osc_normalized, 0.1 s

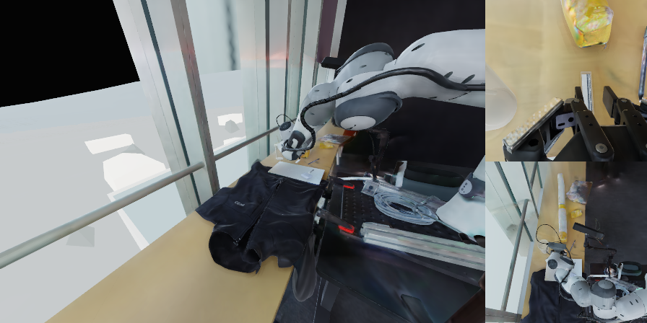R 607 -359 48, -3 -64 -76, -100 5 0, 29. Camera 305 591 467, 60 -68 -42, -77 -63 -8

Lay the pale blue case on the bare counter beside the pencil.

[-0.008, 0.015, 0.006, 0.000, 0.000, 0.000, 0.24]
